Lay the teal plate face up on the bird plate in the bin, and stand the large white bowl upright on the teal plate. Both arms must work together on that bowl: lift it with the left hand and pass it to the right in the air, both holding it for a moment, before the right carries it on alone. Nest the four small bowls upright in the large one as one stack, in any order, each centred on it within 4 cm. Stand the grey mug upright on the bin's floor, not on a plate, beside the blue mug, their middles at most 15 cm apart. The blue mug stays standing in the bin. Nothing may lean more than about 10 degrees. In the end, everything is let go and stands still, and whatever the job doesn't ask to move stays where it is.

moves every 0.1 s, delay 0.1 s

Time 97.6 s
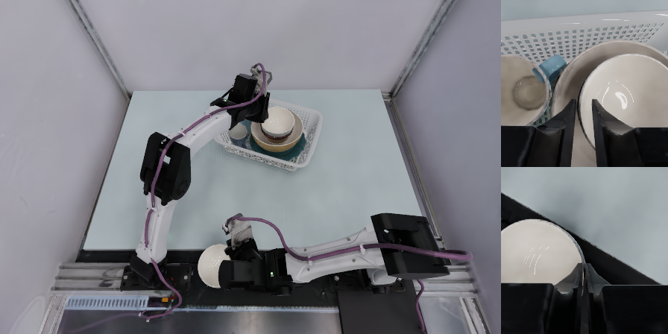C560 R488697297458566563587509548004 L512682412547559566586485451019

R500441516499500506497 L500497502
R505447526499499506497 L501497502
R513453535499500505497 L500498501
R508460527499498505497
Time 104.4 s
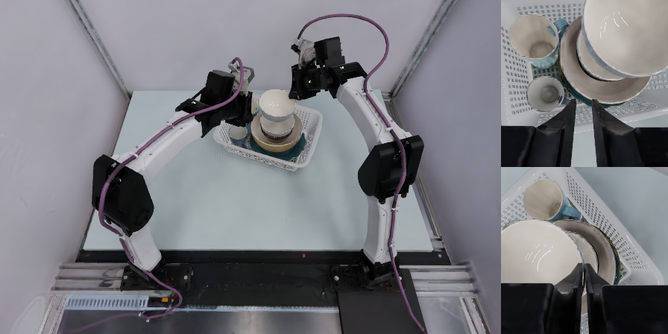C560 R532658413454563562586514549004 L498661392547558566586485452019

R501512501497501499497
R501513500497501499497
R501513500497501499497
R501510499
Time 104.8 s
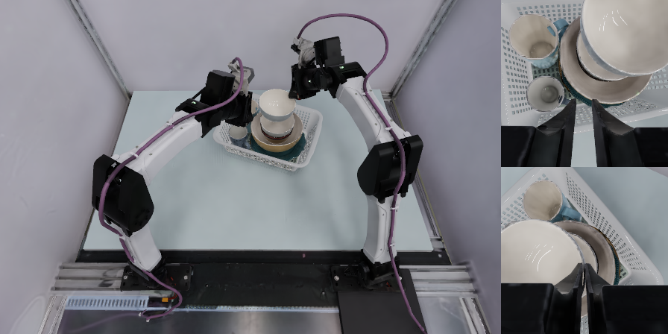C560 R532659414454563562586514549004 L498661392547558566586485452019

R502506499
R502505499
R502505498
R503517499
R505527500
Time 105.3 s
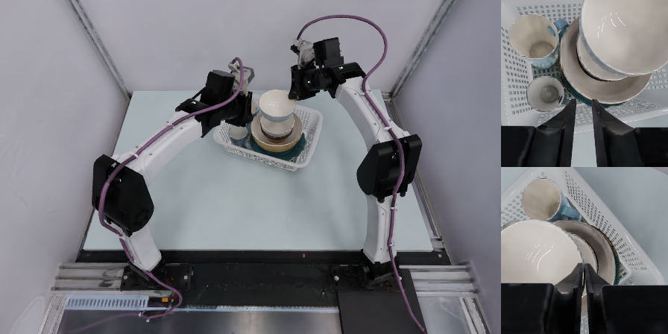C560 R532660414454564562586515549004 L498661392547558566586485452019

R505529501
R504518504502501501497
R501503508506500503497
R499500508507500503497
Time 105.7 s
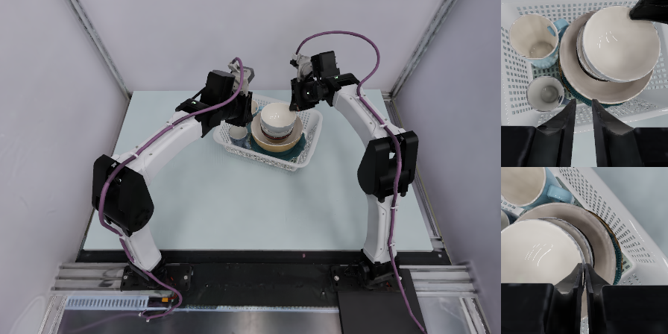C560 R534672412456569558587516547004 L498661392547558566586485452019

R498497505506499502497
R498496503505499502497
R499496501504499502497
R499498500504499502497
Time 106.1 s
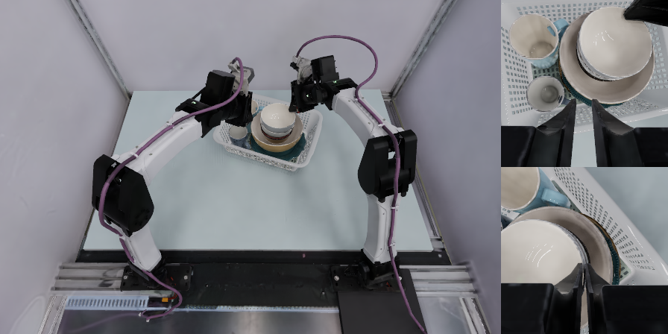C560 R534675414455567559587516547004 L498661392547558566586485452019

R499501499503500501497
R500504498
R500504498
R501504497
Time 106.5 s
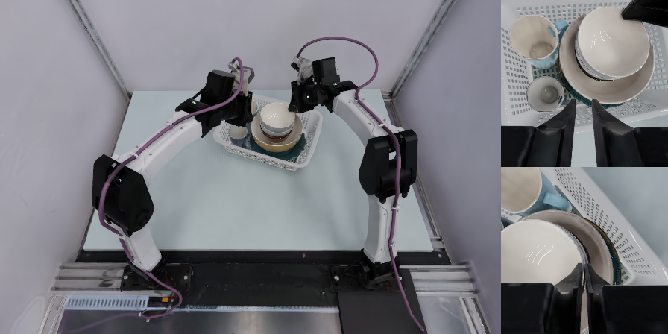C560 R534675415453564561586517548004 L498661392547558566586485452019

R501504496
R502504496
R502504496
R502503496
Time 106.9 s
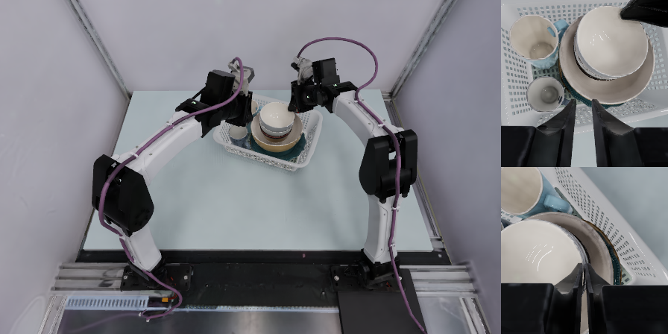C560 R533675415453563561586517549004 L498661392547558566586485452019

R502503495
R503503496
R503503496
R503503497
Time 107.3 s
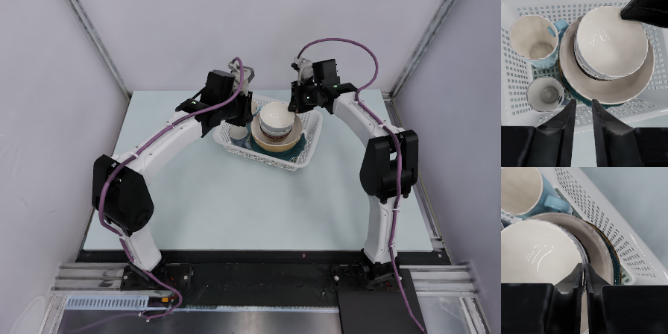C560 R533675415452562562586517549004 L498661392547558566586485452019

R503503497
R503503497
R503503497
R503503497
R503503497498500498517
R503503497498500499517
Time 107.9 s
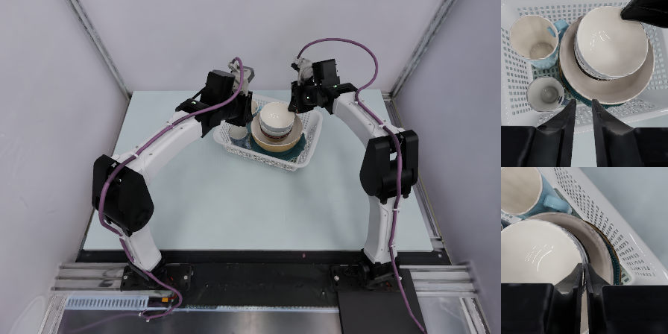C560 R534675415453563562586516548004 L498661392547558566586485452019

R501502497499500499515
R496496502502498502500
R494494503503498503500
R495493504503498503500
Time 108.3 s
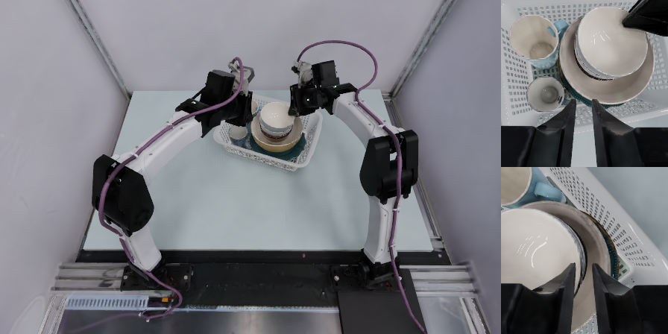C560 R535678413457567560587515546019 L498661392547558566586485452019

R495493504503498503500
R497483502503498503500
R499472500503498503500
R503458495503499502500
R506444490503499502500
R511434479505499502500
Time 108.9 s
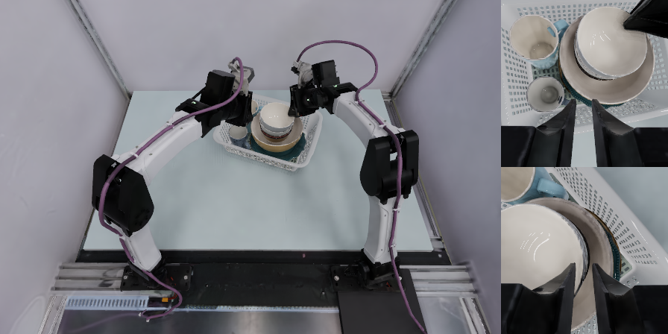C560 R535677411456568559587516547019 L498661392547558566586485452019

R514432468505499502500
R513448467504499502500
R509470471
R505495479497499501500
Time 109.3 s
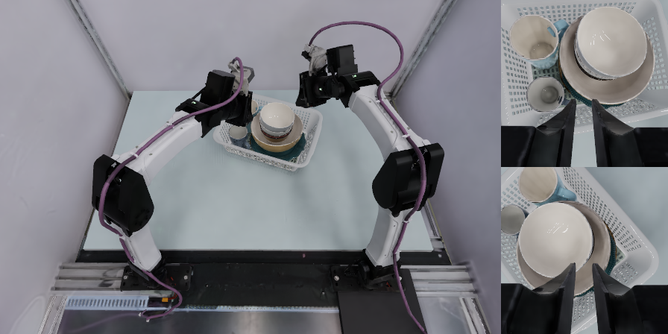C560 R539656404455562564587514548019 L498661392547558566586485452019

R504509486495499500500
R503510488495500500500
R504503489497500501500
R503496489
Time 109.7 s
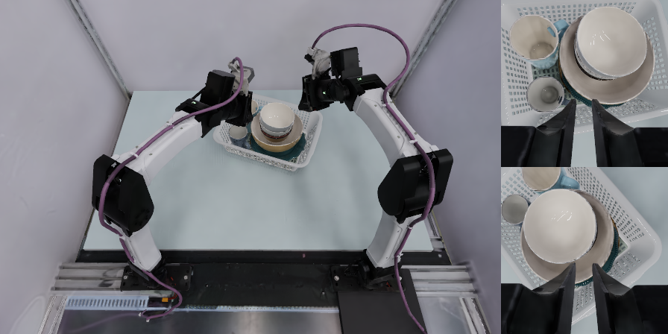C560 R540658400455565562587515548019 L498661392547558566586485452019

R503491490
R502492493
R501494496
R500498497
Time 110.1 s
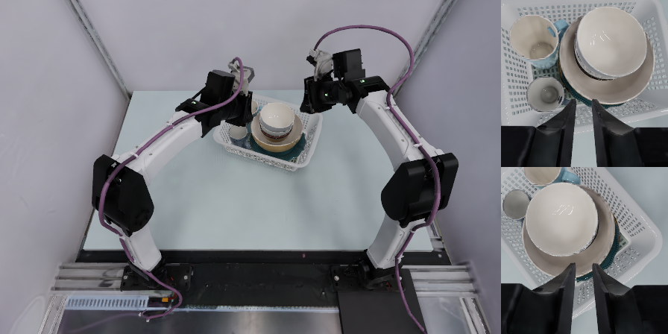C560 R541657398455564562587515548019 L498661392547558566586485452019

R500499498
R500499498
R500497499
R500497499
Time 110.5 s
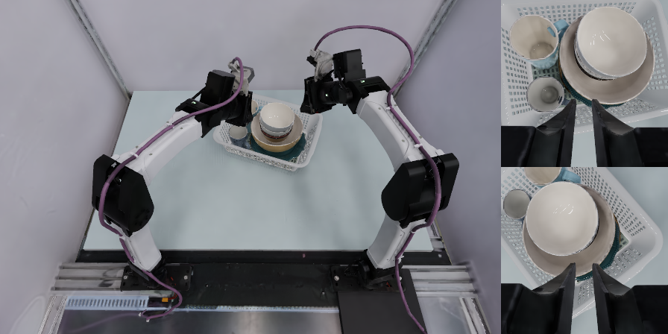C560 R541657398455564562587515548019 L498661392547558566586485452019

R500498499
R499498499
R499498499
R500498499
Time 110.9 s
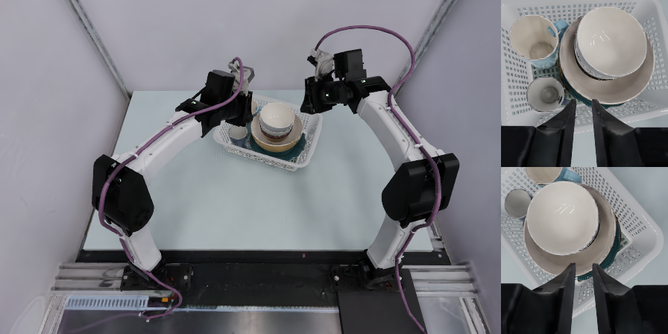C560 R541657397454564561586516548019 L498661392547558566586485452019

R500498500
hold
hold
hold
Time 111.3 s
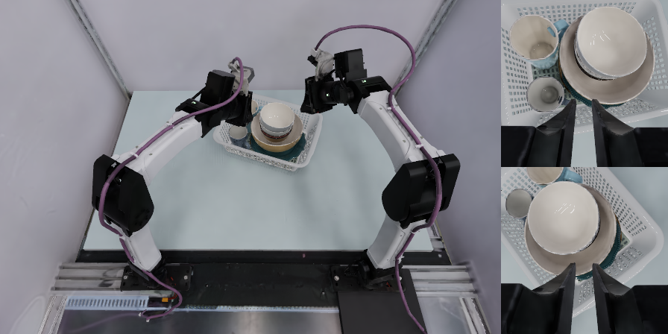C560 R541656397454564561586516548019 L498661392547558566586485452019

hold
hold
hold
hold
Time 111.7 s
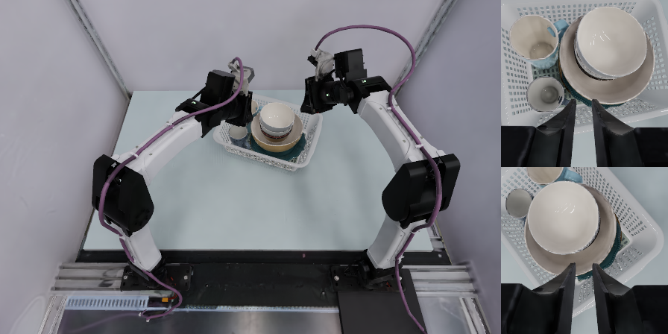C560 R541656397454564561586516548019 L498661392547558566586485452019

hold
hold
hold
hold
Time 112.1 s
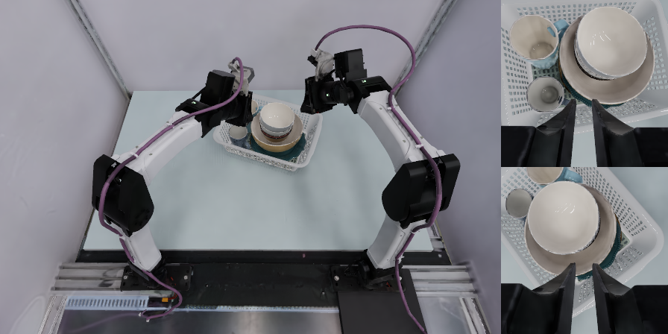C560 R541656397454564561586516548019 L498661392547558566586485452019

hold
hold
hold
hold
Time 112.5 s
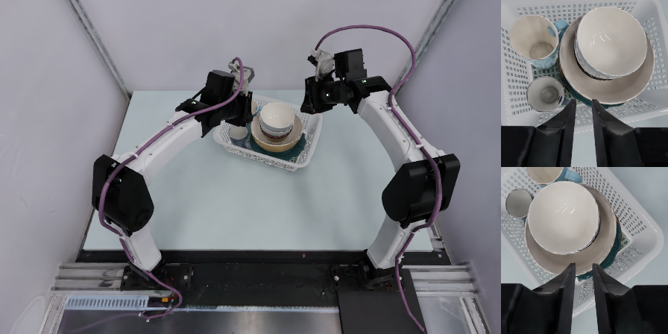C560 R541656397454564561586516548019 L498661392547558566586485452019

done
